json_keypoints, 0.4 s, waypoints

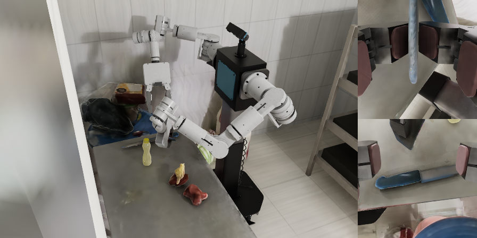R 479 -46 213, 9 52 -85, 99 -16 1, 101. L 461 65 73, -32 -58 -75, -47 -59 65, 16. Camera 909 1477 1232, -28 -78 -56, -94 34 0
{"right": {"points": [467.9, -109.4, 314.4, 419.5, -36.6, 212.3, 538.9, -56.2, 213.4]}, "left": {"points": [499.0, 134.0, 163.3, 452.3, 54.4, 84.5, 469.2, 75.5, 61.3]}}

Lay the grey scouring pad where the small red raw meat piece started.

{"right": {"points": [466.1, -108.5, 307.8, 417.6, -36.1, 205.6, 536.8, -54.8, 207.0]}, "left": {"points": [498.3, 197.0, 168.5, 435.3, 146.3, 78.1, 459.2, 163.9, 58.6]}}
